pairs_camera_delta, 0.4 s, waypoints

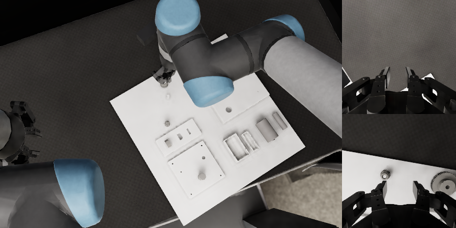R 12 -111 802, 0 21 98, 75 -65 13, 46. L -273 57 610, 0 21 98, 6 -98 21, 28. Camera 833, 0 -21 -98

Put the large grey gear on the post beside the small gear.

R: position x=+37 y=-32 z=-27 rotation rx=+0.2 ry=-0.2 rz=-0.5 grip=+1 | L: grip=-1
